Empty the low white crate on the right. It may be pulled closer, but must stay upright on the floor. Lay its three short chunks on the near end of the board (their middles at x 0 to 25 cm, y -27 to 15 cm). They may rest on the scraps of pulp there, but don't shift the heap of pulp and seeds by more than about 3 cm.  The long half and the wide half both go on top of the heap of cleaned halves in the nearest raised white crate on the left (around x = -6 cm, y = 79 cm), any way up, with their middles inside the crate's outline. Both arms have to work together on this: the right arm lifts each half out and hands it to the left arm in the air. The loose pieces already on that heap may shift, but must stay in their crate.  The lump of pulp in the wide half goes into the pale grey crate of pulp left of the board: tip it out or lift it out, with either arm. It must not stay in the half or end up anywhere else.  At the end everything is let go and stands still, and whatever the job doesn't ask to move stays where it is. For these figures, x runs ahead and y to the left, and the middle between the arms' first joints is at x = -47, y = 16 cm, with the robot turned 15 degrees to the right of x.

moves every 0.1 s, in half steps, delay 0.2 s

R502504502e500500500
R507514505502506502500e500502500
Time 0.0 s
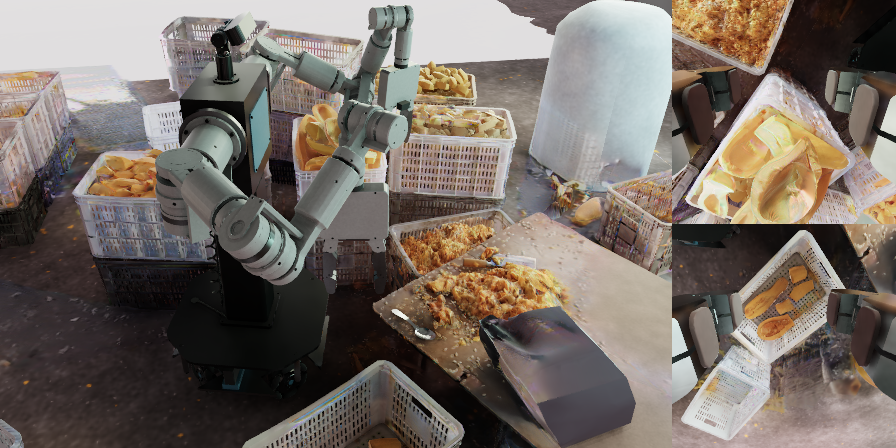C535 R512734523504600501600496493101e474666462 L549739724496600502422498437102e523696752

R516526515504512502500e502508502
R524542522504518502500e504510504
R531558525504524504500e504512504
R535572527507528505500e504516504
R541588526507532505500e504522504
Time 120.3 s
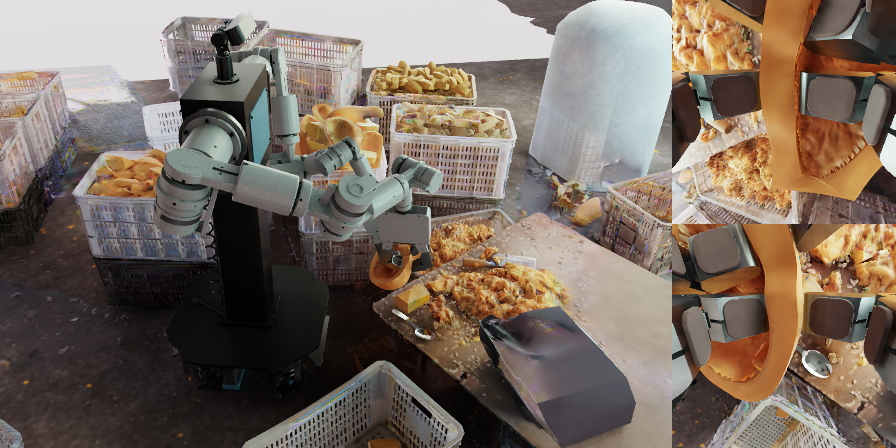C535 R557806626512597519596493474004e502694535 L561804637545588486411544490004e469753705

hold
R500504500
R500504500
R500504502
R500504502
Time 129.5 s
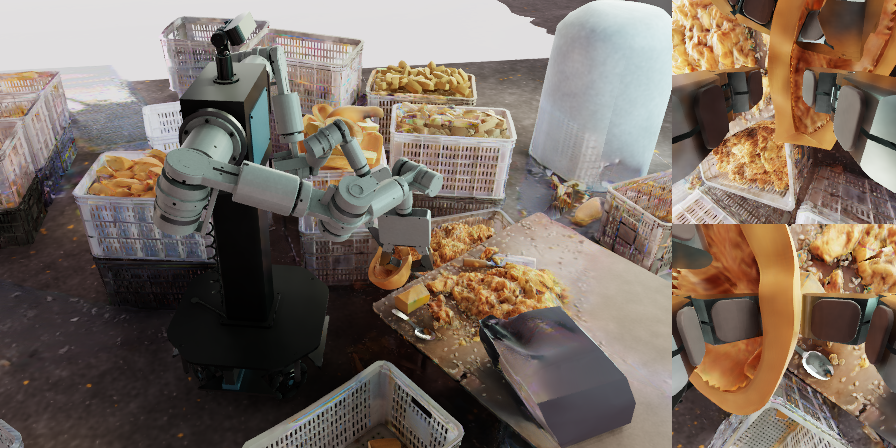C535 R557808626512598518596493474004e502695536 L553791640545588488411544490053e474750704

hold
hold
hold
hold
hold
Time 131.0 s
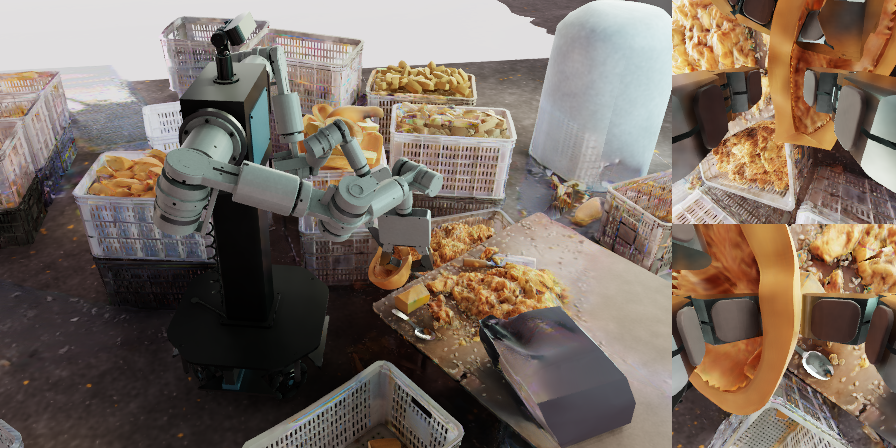C535 R557808626512598518596493474004e502695536 L553791640542590487409541491059e478748704

L520486500495508531500e587442501
L522482500495508533500e600432514
L529482507497506530500
L522486502495506531500
L520484498495508533500e584412520
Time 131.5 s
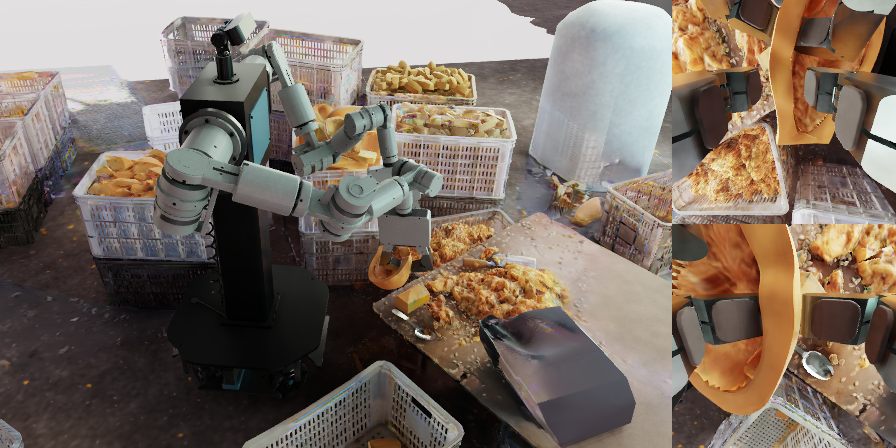C535 R557808626512598518596493474004e502695536 L556789641513597482401513497058e495733702

L518486500497508528500e584410532
L523486510498504524505
L513492505499502512500
L504498502
Le507494507
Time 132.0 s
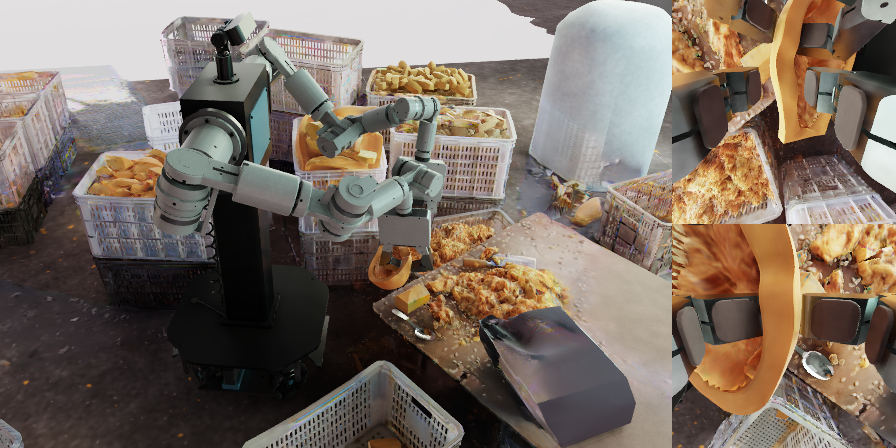C535 R557808626512598518596493474004e502695536 L561786641490597479401490503055e511716705

L500500500500500500506e507496509
hold
hold
hold
hold
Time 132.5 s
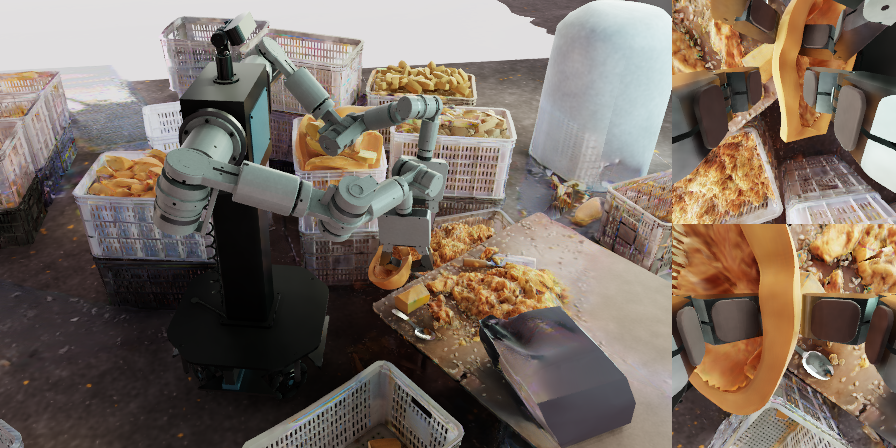C535 R557808626512598518596493474004e502695536 L560787640489597479401490503054e512715706

hold
hold
hold
hold
L500500500500500500505
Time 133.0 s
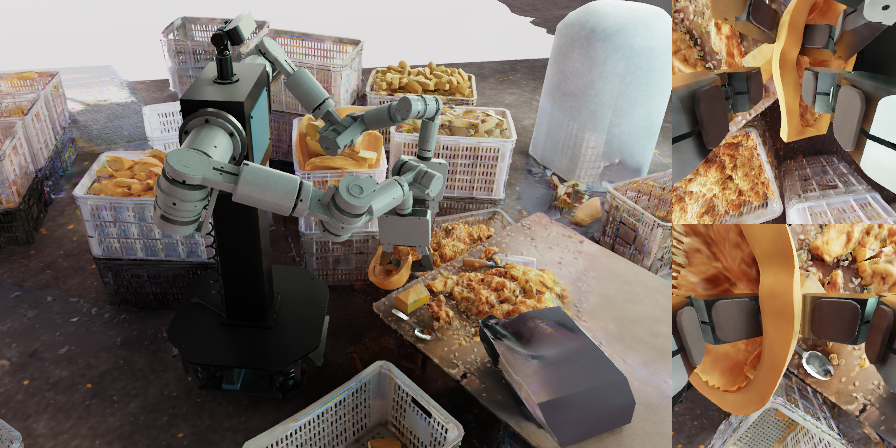C535 R557808626512598518596493474004e502695536 L560787640489597479401490503054e512715706

hold
hold
hold
L500500500500500500505
hold
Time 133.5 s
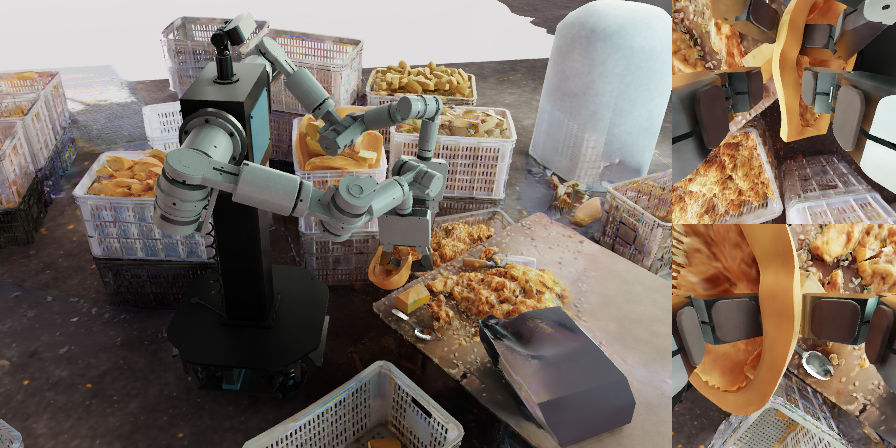C535 R557808626512598518596493474004e502695536 L560787640489597479401490503057e512715706

hold
hold
hold
hold
hold
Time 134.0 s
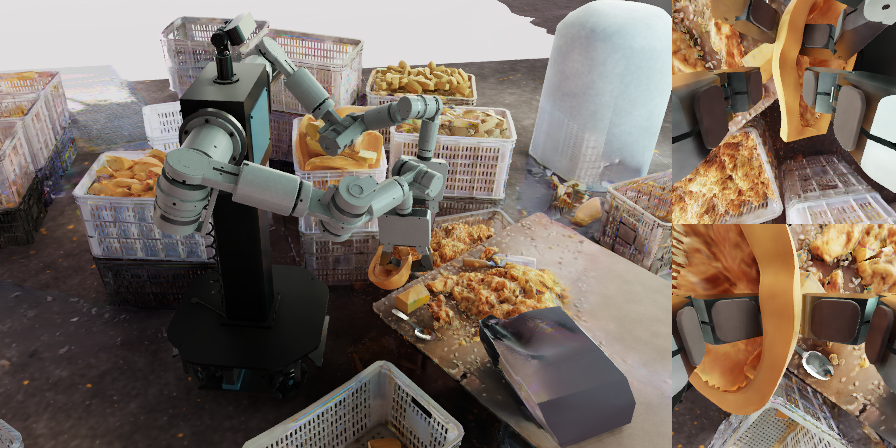C535 R557808626512598518596493474004e502695536 L560787640489597479401490503059e512715706

hold
hold
L500500500500500500505
hold
hold
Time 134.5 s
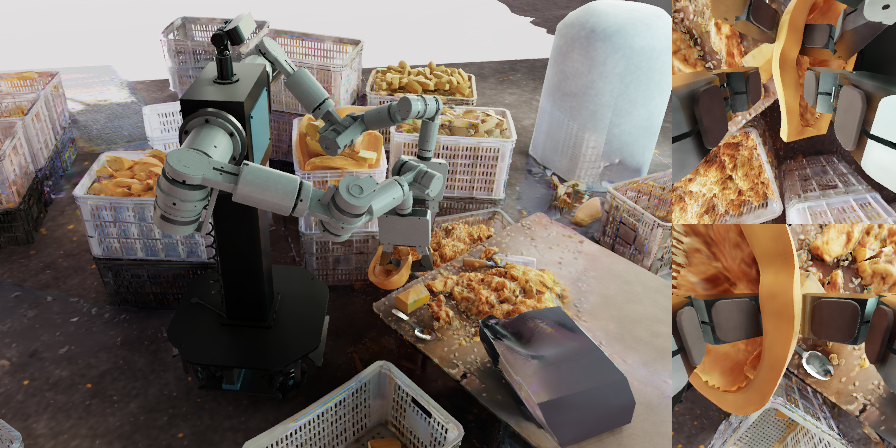C535 R557808626512598518596493474004e502695536 L560787640489597479401490503058e512715706

hold
L500500500500500500506
hold
hold
hold
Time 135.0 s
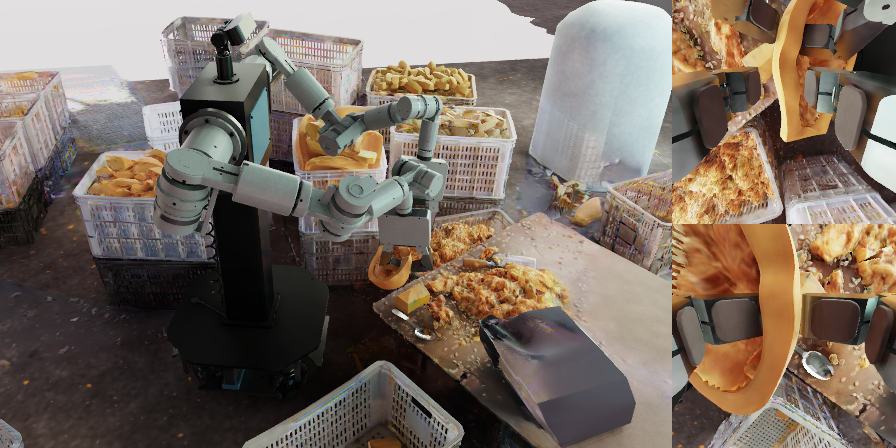C535 R557808626512598518596493474004e502695536 L560787640489597479401490503057e512715706

L500500500500500500505
hold
hold
hold
hold
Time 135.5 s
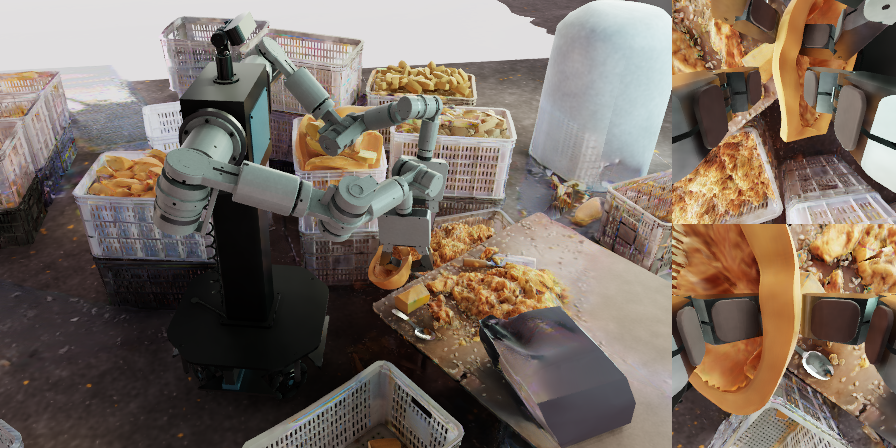C535 R557808626512598518596493474004e502695536 L560787640489597479401490503053e512715706

hold
hold
hold
hold
L500500500500500500505
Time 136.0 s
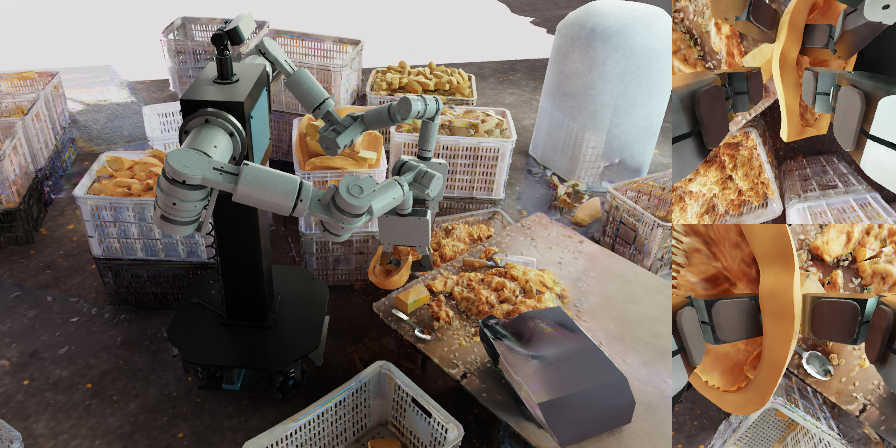C535 R557808626512598518596493474004e502695536 L560787640489597479401490503054e512715706

hold
hold
hold
L500500500500500500505
hold
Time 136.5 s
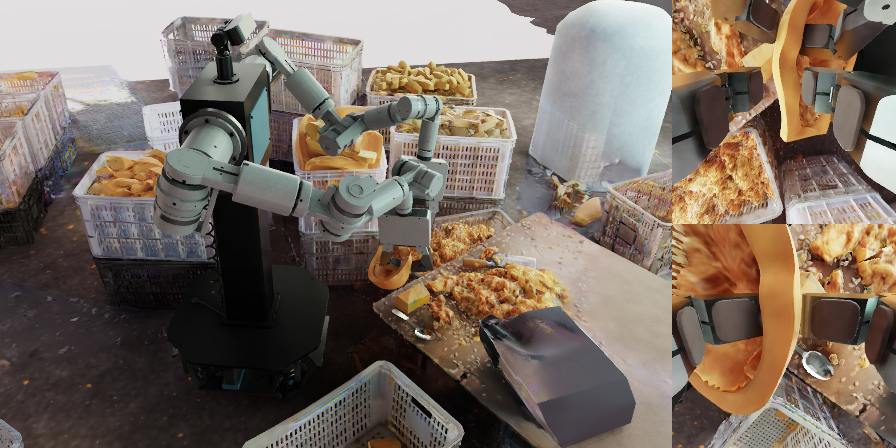C535 R557808626512598518596493474004e502695536 L560787640489597479401490503057e512715706

hold
hold
hold
hold
hold
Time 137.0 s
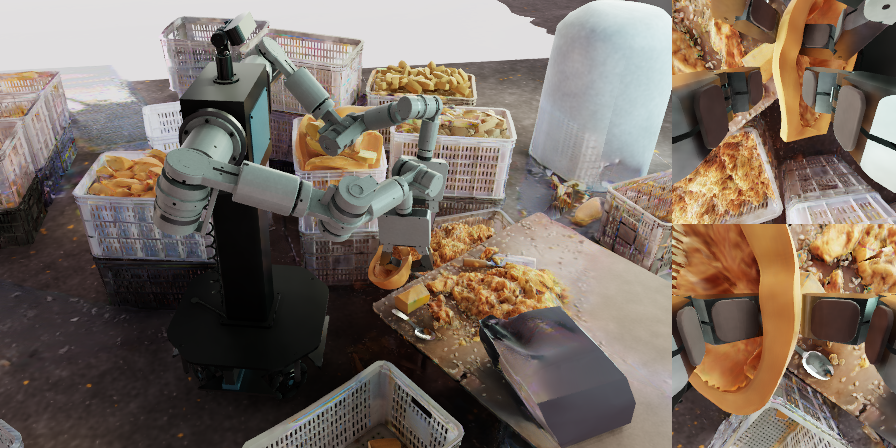C535 R557808626512598518596493474004e502695536 L560787640489597479401490503059e512715706

hold
hold
L500498500500500500505
hold
hold
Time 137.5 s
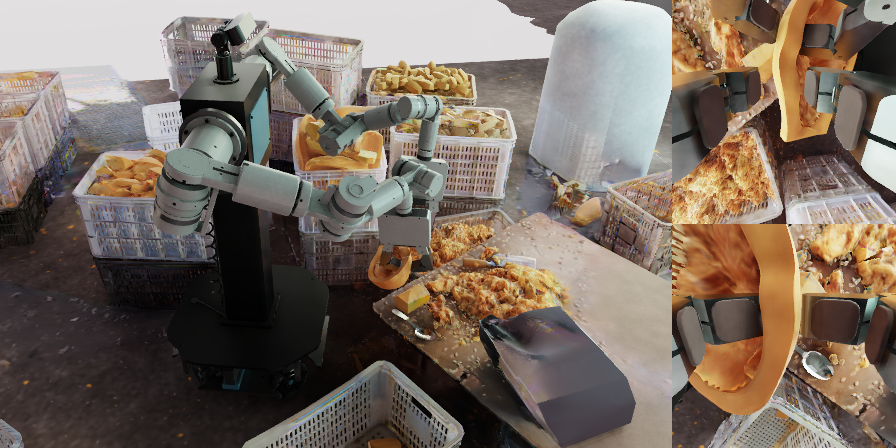C535 R557808626512598518596493474004e502695536 L560787640489597479401490503059e512715706

hold
L500500500500500500505
hold
hold
hold
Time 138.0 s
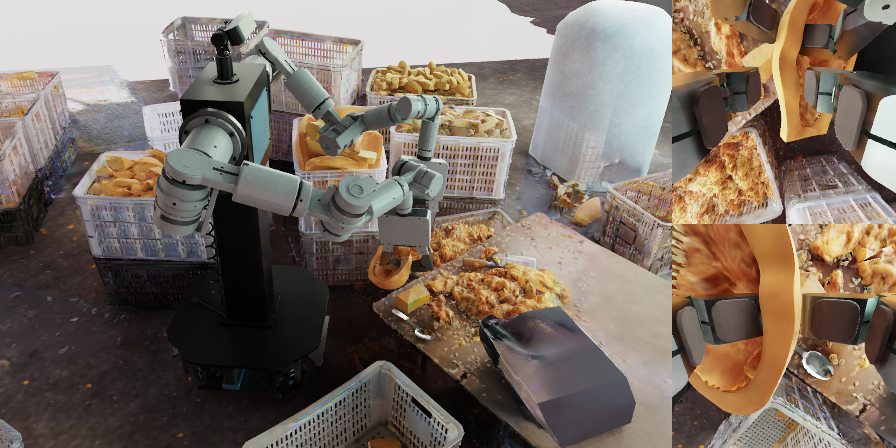C535 R557808626512598518596493474004e502695536 L560787640489597479401490503056e512715706

L500500498500500500506
hold
hold
hold
hold
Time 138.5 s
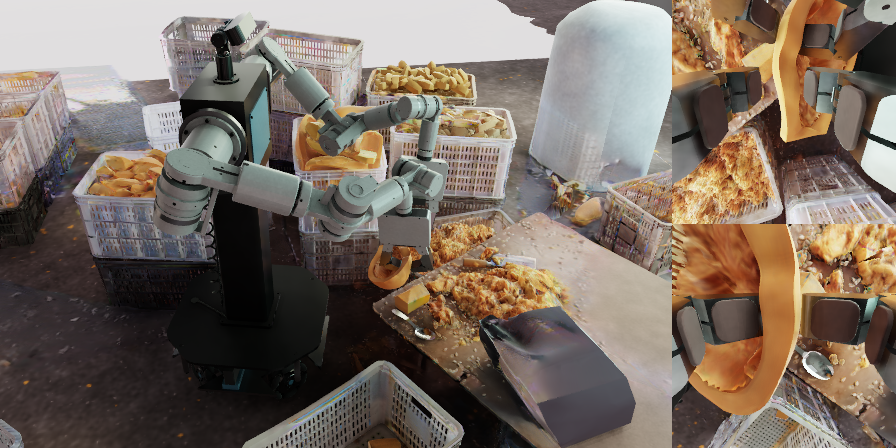C535 R557808626512598518596493474004e502695536 L560787640489597479401490503054e512715706

hold
hold
hold
hold
L500500500500500500505
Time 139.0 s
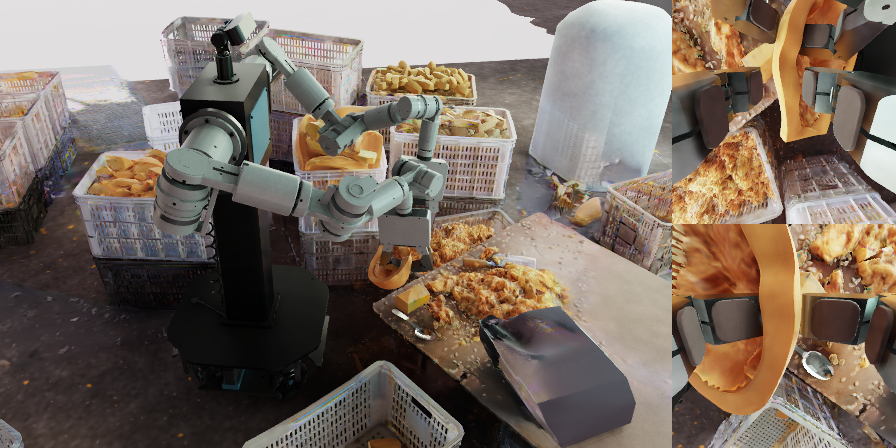C535 R557808626512598518596493474004e502695536 L560787640489597479401490503054e512715706

L500508500
L500516498500500502500
L498520496e514490523
L497522494500500504500e517490528
L500526502
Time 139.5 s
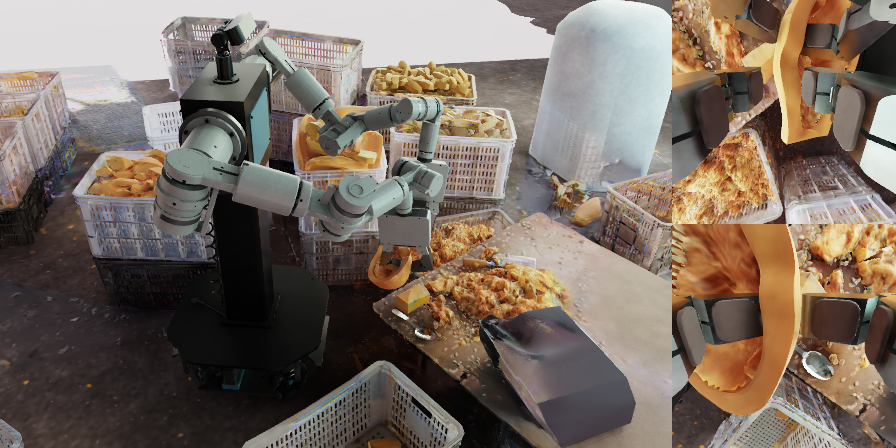C535 R557808626512598518596493474004e502695536 L559789639488597478401489503057e512715707

L500524498
L498526496
L496524496e510494521
L498514498e517486526
L502514504
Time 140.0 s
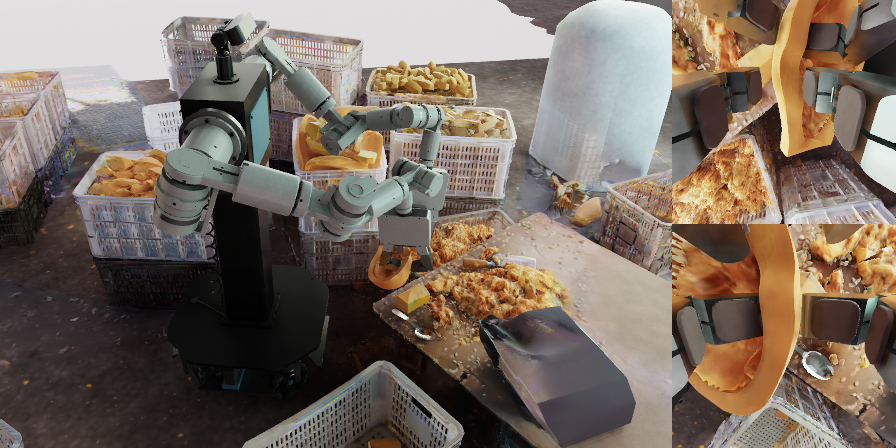C535 R557808626512598518596493474004e502695536 L559795637487597478401488503060e514714710

L500518498
L498514498500500502505
L496514498e509490513
L498514496e510492517
L500512502
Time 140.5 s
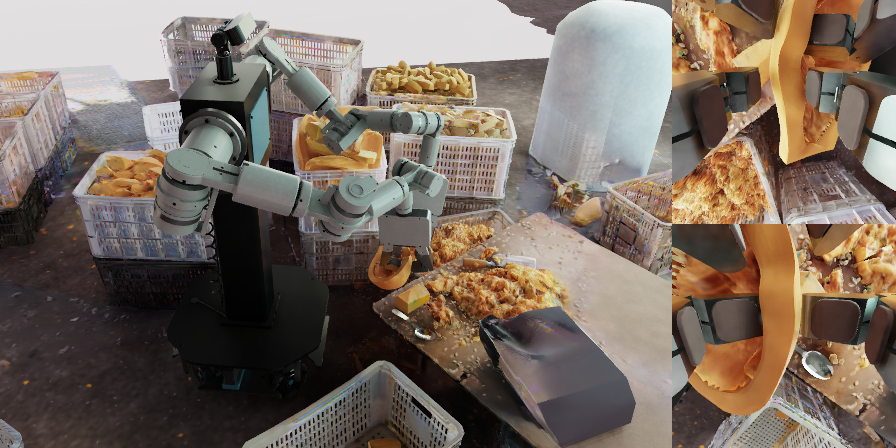C535 R557808625512598518596493474004e502695536 L558799637486597478401487503056e515714713

L500504500500500500483
L500502500500500500480
L502502500500502500491e509490513
L502500500500500500489e512486517
L502504504500500498492
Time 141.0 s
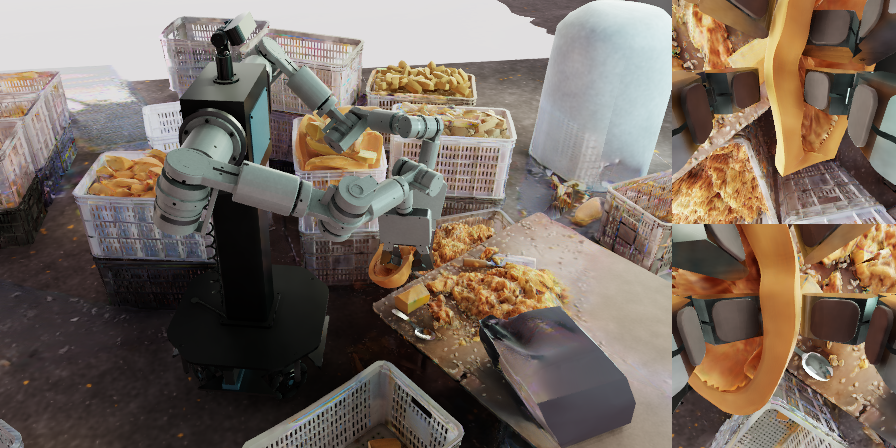C535 R558808626512597519596493473004e502695536 L558801637486597479401486504024e516713715

L500510498
L498510498
L498508498
L498510496e509486509
L498510496e511484511
